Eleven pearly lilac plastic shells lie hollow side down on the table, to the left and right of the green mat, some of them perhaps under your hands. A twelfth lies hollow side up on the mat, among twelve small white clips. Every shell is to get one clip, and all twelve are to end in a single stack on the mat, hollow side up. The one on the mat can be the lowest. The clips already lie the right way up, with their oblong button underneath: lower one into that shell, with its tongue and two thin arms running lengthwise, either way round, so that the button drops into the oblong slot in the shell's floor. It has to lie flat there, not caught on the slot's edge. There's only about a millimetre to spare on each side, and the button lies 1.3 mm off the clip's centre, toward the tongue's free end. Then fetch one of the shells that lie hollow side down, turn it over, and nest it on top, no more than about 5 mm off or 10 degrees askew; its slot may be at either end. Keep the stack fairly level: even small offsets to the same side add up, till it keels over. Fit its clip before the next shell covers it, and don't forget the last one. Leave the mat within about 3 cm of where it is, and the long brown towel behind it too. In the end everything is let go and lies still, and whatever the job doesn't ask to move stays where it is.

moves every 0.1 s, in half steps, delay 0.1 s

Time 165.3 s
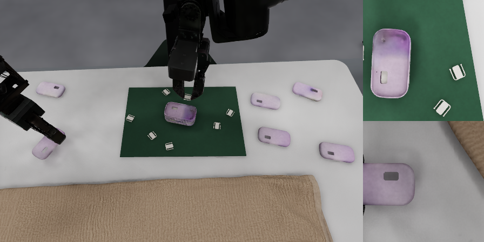C563 R415635309500600500413500548046e393530375 L504627334496599487402499521019e584539363

L477502491e473486485
L481500492e477484488
L487500491
L487500493498502500500
L485500492
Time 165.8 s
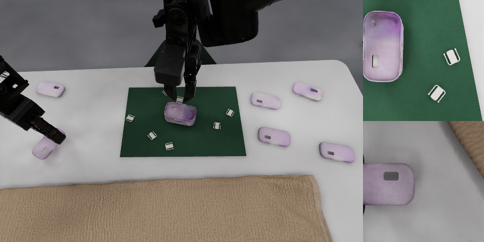C563 R415635309500600500413500548046e393530375 L499628333496599488403499523019e579538361

L485500492
L488498495
L496498498e493488493
Le494488495
L500496496
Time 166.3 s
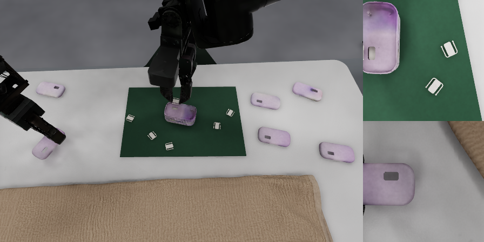C563 R415635309500600500413500548046e393530375 L497629332496599487403499523019e577537360

L496496498
L496496498
L498496498
hold
hold
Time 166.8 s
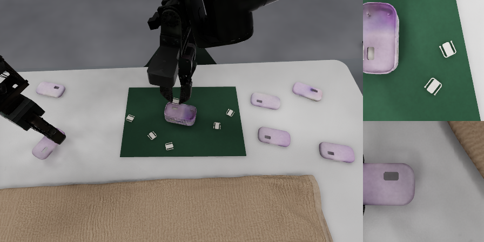C563 R415635309500600500413500548046e393530375 L497628332496599487403499523019e576536360

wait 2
L499502492
L499504486
L500504482
L500504484
L501504490
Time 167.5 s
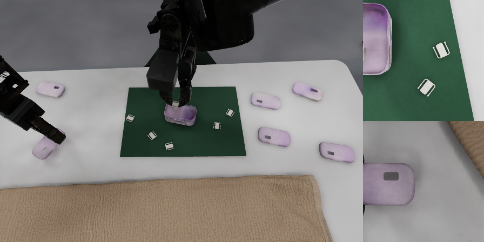C563 R415635309500600500413500548046e393530375 L497629329496599487403499523019e575536359

L500508498
L500514502
L498516502
L500512502
L500506502
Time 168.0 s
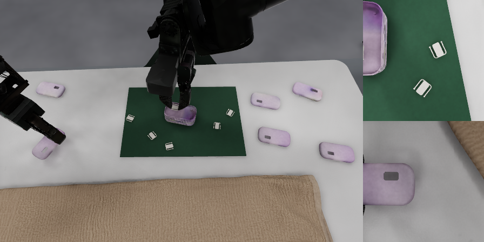C563 R415635309500600500413500548046e393530375 L496630328496599487403499523019e574536359

L502504502
L502504502
L502504502
L502504502
hold
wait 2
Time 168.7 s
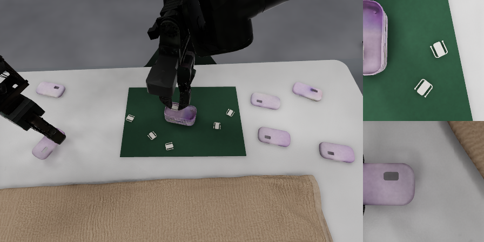C563 R415635309500600500413500548046e393530375 L496631329496599487403499523019e574537359

hold
L500500500500502500514
hold
hold
L500498498500500500494
L500498500500500500491
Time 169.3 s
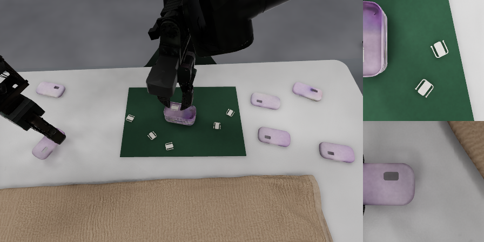C563 R415635309500600500413500548046e393530375 L496631329496599487403499524030e574537359

L498498500500500500492
hold
hold
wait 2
L500492500
L502484498
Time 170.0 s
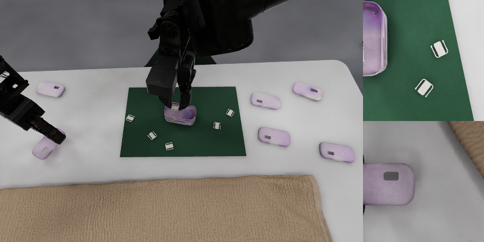C563 R415635309500600500413500548046e393530375 L496631329496599487403499524022e574536359

L502474498504500498500
L504468498510498497500
L509466495512498497540
L515468496510498497540
L511482495504498498531
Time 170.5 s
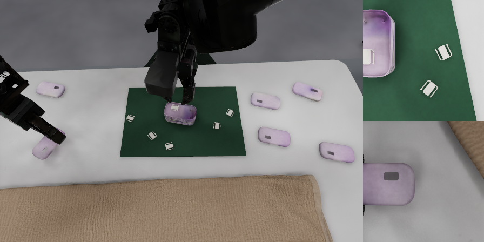C563 R415635309500600500413500548046e393530375 L498624330499600496403500523048e573533358

L503492494500498500514
hold
hold
hold
hold
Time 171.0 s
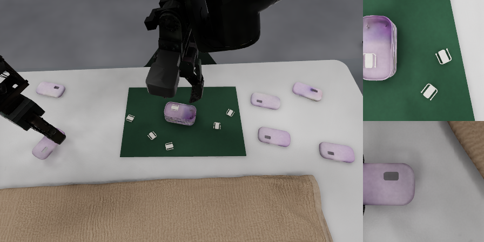C563 R415635309500600500413500548046e391529377 L499623329499600496403500522062e575532358

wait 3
R504486502497494494490 L500494500499502508500
R508474503492490485490 L500488500498504516500
R517458510484486478490 L502480502495508524500
R530452517482484476490 L499476506493510527500
R545452527483482474490 L505474509493508529500
R553454528481480474490 L507474513495508530500
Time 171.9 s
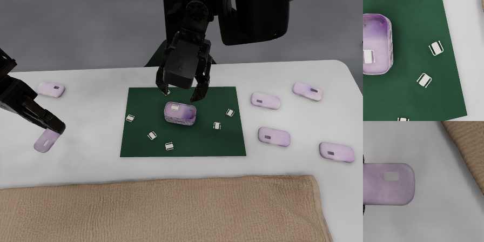C563 R422625311520597488409522536046e384525385 L499618328478597491406481528062e586531362

R536470522488488485490 L507484511498506518500
R537476526490488485490 L505484513498506518500
R551472530486484478490 L502478514495508526500
R535480526490488483490 L511486511496506518500
R538480524490488483490 L509486513496506518500
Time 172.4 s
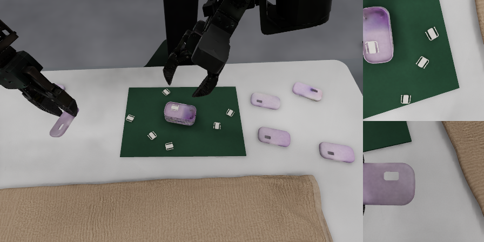C563 R434617317539590480412543520046e377523395 L501612330458590489413464534062e600531370

R551474530486484478490 L506480517495508526500
R537482526490488485490 L513486511498506518500
R537484526490488485490 L510488515498506518500
R551478528484486478490 L508482515495508526500e540514542
R538484524490490485490 L513490513496504518500
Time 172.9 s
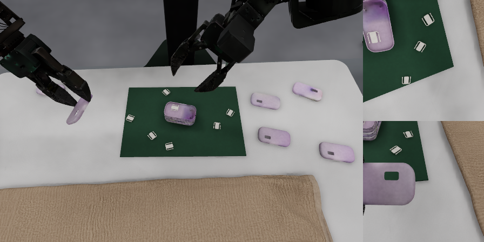C563 R445612323556579475419558505046e375522401 L503607332441580488423450540062e609532377

R539486528490488485490 L510490515498504518500
R553478528484484478490 L508480519495508526500
R539486526492488485490 L515490514496504516500
R539488528492488485490 L510490517498506518500
R553482532484484478490 L508482519495508526500
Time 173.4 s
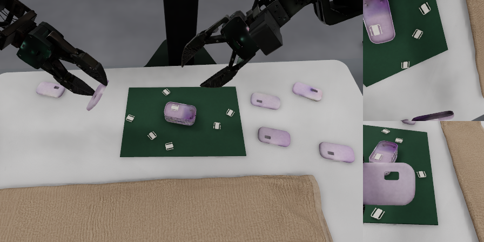C563 R456606328569567474429569489046e373521405 L504603335428568489436439546062e617533386

R539492528490490483490 L515494512496504516500
R541492531492490485490 L512492515498506518500
R553484532486484478490 L510482519495508526500
R543490529492488483490 L515494512498502516500
R541494529492488485490 L510494517498504518500
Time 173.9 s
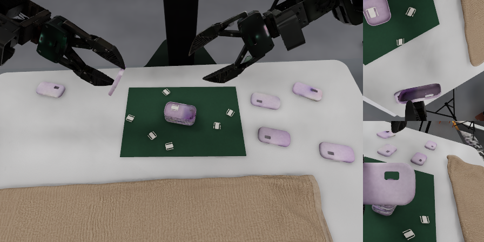C563 R467602334582551476443578474046e373523407 L508600337417554490449431551062e622533393

R555484530486484478490 L510484521495508526500
R543492529492488485490 L514496518498504516500
R543496529492488485490e504524498 L510496517498504516500
R557486530484484478490e507532493 L510486521495508526500
R546490525490488483490 L512498517498504518500
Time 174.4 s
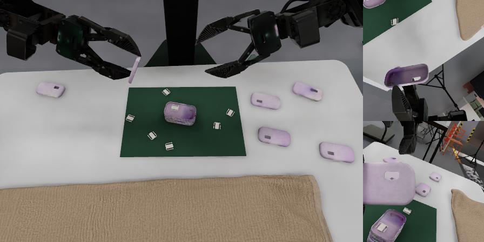C563 R480598340592534481461582457046e374527405 L510594340406535493468425558062e624534399

R545492527492488483490 L510500519500504516500
R556486526486486478490 L508488523497508524500
R544496523492488483490 L508498517498504516500
R540500520492490485490 L500502518499504514500
R542496517488488485490 L492492521496506520500
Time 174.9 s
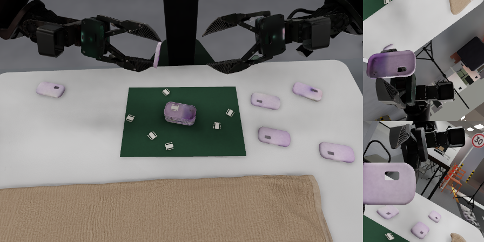C563 R491594345598517488479581446046e377533402 L512591343402519496482423561062e625536402

R546496523490488485490 L492498519498506518500
R525500513495494491490 L492504515501504510500
R519504510497494492490 L491504509501504508500
R521502506495494491490 L489502509499504510500
R523504507495494493490 L487506509499504510500e490524499
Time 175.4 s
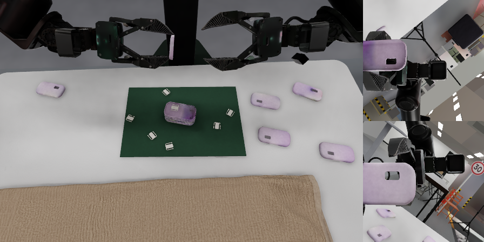C563 R499593348600506495492579439046e380539398 L510589345400508498493423563062e624539401

R517504506497496494490 L489506509501502508500e492522501
R515504506496496496490 L491502507501502506500
R513504507496496496490 L491502505499502506500
R513502505496496496490 L491500505499502506500
R513504505498496496490 L491502507499504506500
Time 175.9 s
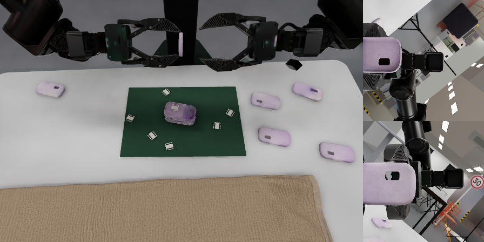C563 R503592349600501498498577436046e383542395 L508589346400502500498423564062e622542401

R512504503 L493502505
R504504502 L496504504
R500504502 L497504506
R500504502e501508506 L497504506
R500504502e501508506 L497502506
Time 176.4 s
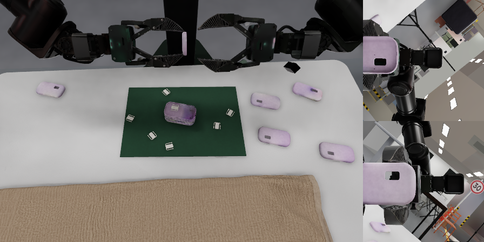C563 R505592350600500500500577436046e384543395 L508589346400501500500423564062e622543400

L497502506
L497502506
L498502504
hold
hold
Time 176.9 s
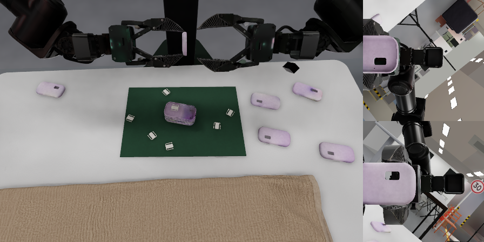C563 R505592350600500500500577436046e384544395 L507589346400500501500423564062e621544400

hold
hold
L492500501
L484498500502500500500
L480498500
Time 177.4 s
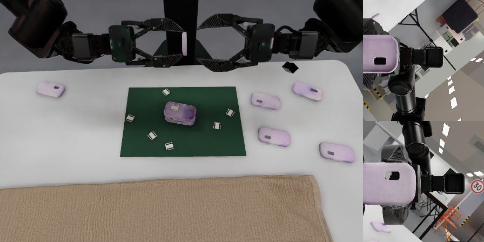C563 R505592350600500499500577436046e384544395 L506590346400501501500423564062e621544400

L482496500504500500500
L484496498
L490496499
L490496497
L488498497
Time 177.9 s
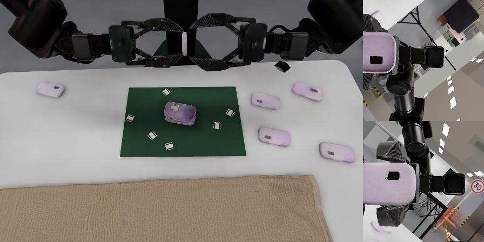C563 R505592350600500499500577436046e384544395 L503590347400500501500422562062e620545399

L490496497
L496496498
L498496496500498500477
L500498496500498500477
L500498496500500502482
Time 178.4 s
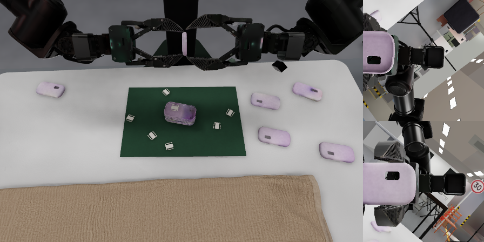C563 R505592350600500500500577436046e384544395 L501589347400501501500422562047e620545398

L500498498500500502492
L500498500500500500493
L500498500500500500493
hold
hold
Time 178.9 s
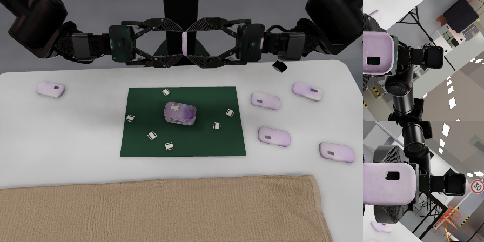C563 R505592350600500499500577436046e384544395 L501589346400500501500422562046e619545398

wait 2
R500502500500500500514
R500502500500500500514
R498502500500500500512
R500498500498500498505
hold
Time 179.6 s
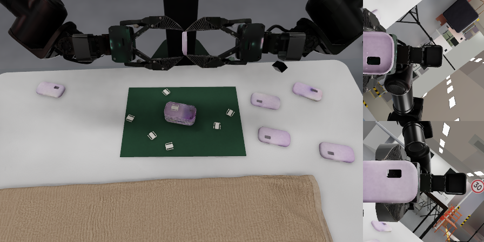C563 R505592350600500499500577436059e383544395 L501589346400500501501422562046e620545398

hold
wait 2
R484502500497496508500 L506502499495504491490
R466502500494494517500 L514504499492508485490
R442502498489492525500 L521502492484514478490
R432502499487488527500 L525508489483516474490
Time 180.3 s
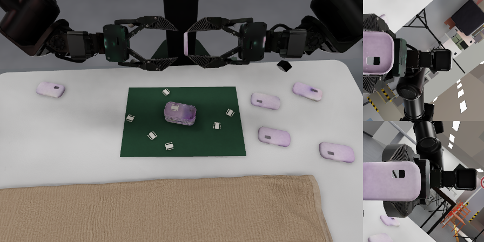C563 R498594351599510504495574433059e381540397 L504591347401510507497425566046e620543397

R450498495490492519500 L520500486486510482490
R452500495490494517500 L516504486488510485490
R439508502490490521500 L516516486488512479490
R438508495490492521500 L512512483488512481490
R440506494490492521500 L508514483486512480490
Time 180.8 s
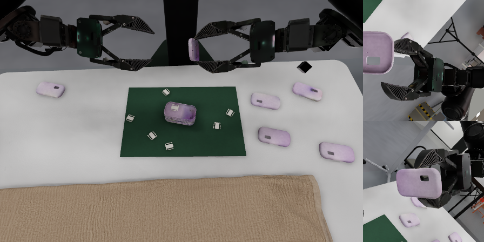C563 R483597350595530510487566426059e377531400 L508594344405529515492434575046e619538392

R436510501489490523500 L508520483486514478490
R440508498490492519500 L506516485488512483490
R442510498492492519500 L506516485488512483490
R436516499491492523500 L508522485486514478490
R442510496490492521500 L504516484488512481490
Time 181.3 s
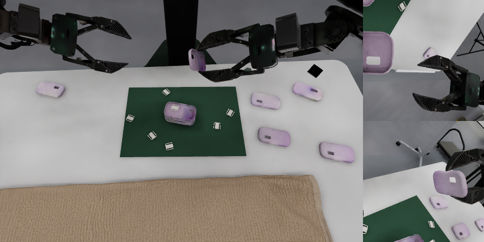C563 R467602351586549514481557420059e374525404 L510599340415548521490446583046e615535385

R442510498490492519500 L502516484488512481490
R436514501490490521500 L504524484486514478490
R442514500492492521500 L501518486488514481490
R444514500490492521500 L501518488488512481490
R438518501489490523500 L501522486486514478490
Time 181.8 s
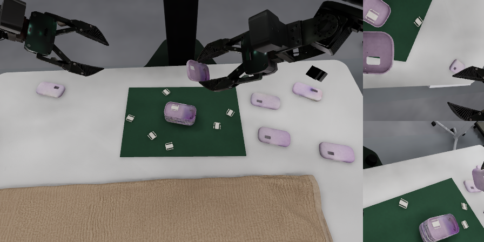C563 R452606351574566516478546414059e373522408 L511604335427564523491457590046e610533378

R444516500492492519500 L499520488488512481490
R446516500492492519500 L499520488490512481490e473498475
R438520501489492523500 L504526484486514476490e469498473
R443518502492492519500 L495518487488514481490
R445520504492492519500 L495518489488514481490
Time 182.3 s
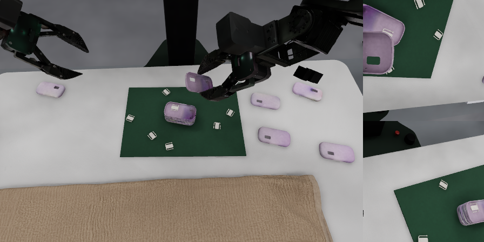C563 R436611351558580515476535409059e372519411 L511609332444579523495469595046e603531371

R437524503491490523500 L501524488488514479490
R445520504492492519500 L501522490490512481490
R447522504492492519500 L501522490488512481490
R439528506491490523500 L501526488486514478490
R447524506494492519500 L499522492488514481490
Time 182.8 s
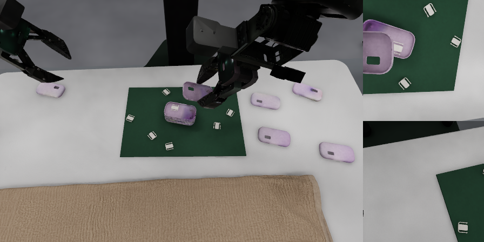C563 R420618351540591512478522405059e371518414 L511615328461590518501481598046e595528365

R449526507494492519500 L501524492488512479490
R441530506491490523500 L503526488486514476490
R449528507492492519500 L499524492488514481490
R449532509492492519500 L501524492488512481490
R447534506492490521500 L505526492488512479490
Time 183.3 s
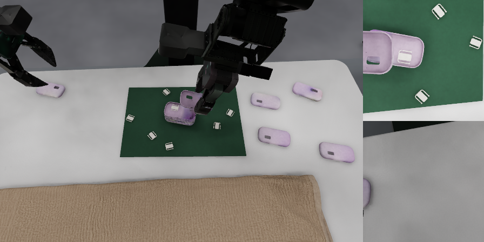C563 R405625351521598506482510402059e371518416 L511621325480597511509491599046e585525360

R455532509494492519500 L500524496490512481490
R475518507497496510500 L502516496493506487490
R483518506499496508500 L504514498495506489490
R482522502497496510500 L504514496493506489490
R483524504497496510500 L502514500495506489490
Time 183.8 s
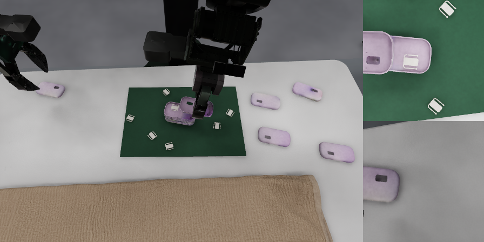C563 R397631351509600503486504401059e371518417 L511625324492600505516496599046e578525358

R487520505497496508500 L502510500497506492490
R492516503499498506500 L504508498497504494490
R493514505499498506500 L504508498497502494490
R492512503497498506500 L502508500497504494490
R494512503498498504500 L502508500496504496490
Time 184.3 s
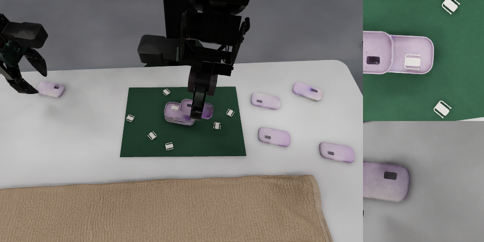C563 R394635352502600501488501401059e371519416 L511626324498600502519498598046e574525357

R494512503500496504500 L504508498496504496490e494510499
R496510504 L504506500
R500504502 L499506508
L499504506
L500504504
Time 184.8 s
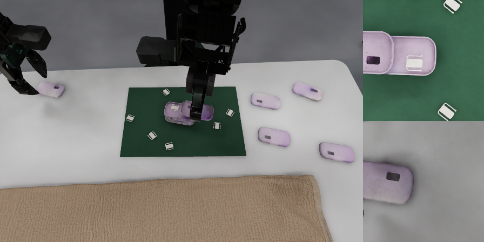C563 R393636352501600501490501401059e371520416 L512627323500600500521500598046e573525356

L500502504
L500502504
hold
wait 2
L500500500500500500504
L479504504
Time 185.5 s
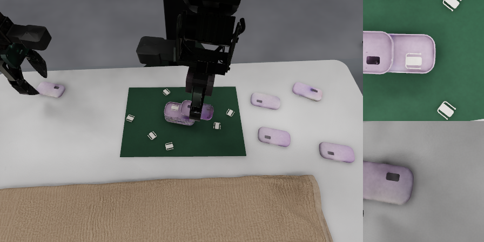C563 R393636352501600501490501401059e371520416 L511628324500600500521500598046e572526356

L463506508500500500490
L457506509
L467506507
L475506505
L479504504
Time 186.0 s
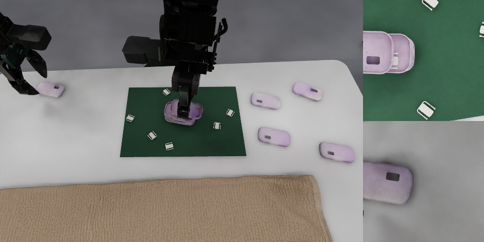C563 R393636352501600501490501401059e371520416 L503629325500600500522500598046e566528356

L484502502
L486502502
L488504503
L494508501e492518503
L498512500e498520504
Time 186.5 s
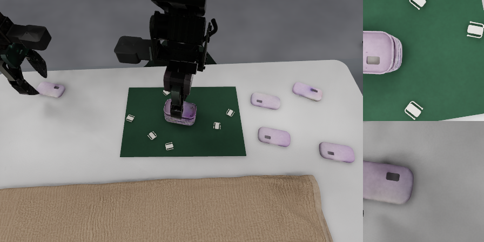C563 R393636352501600501490501401059e371520416 L500629326500600500522500598046e563529356

L502512504
L502506500
hold
hold
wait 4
L500500500500500498514
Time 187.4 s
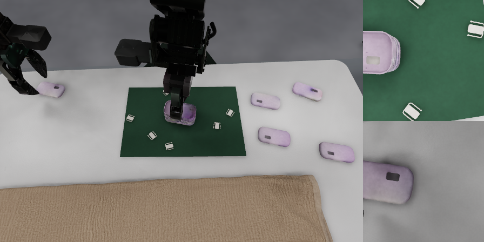C563 R393636352501600501490501401059e371520416 L500631326500600501521499598046e563531356

L500500500500500500514
L502500500500500500512
L502500500500500500506
hold
hold
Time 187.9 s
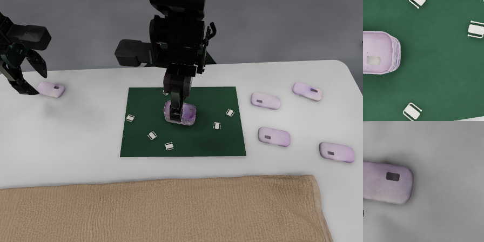C563 R393636352501600501490501401059e371520416 L500631326500600501521499598059e563531356

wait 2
L500490500
L500480500
L500474500498490500500
L500474500498478502500
L492474515499470506469
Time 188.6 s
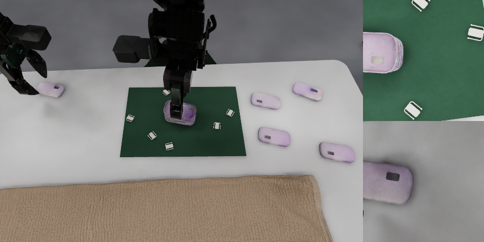C563 R393636352501600501490501401059e371520416 L500626326500600499512501599057e563532356

L487474527499464508469
L479482542501462508476
L476490552501460508490
L477496546499460508500
L481500544497454508500
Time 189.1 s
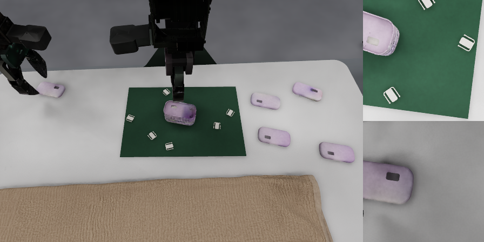C563 R393636352501600501490501401059e371520416 L497624335496600498486502599029e563537358

L478508552499448508500
L477516562501444508500
L485512547501456506500
L496520540502456504500e532498501
L503528530502464502500e530494501
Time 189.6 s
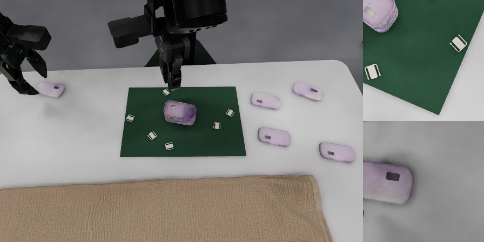C563 R393636352501600501490501401059e371520416 L491627345489599495454500589029e565542360

L508524519498478498500
L503514512500488500500
L501514514502490502500
L501516510500488502500
L499516512500488500500
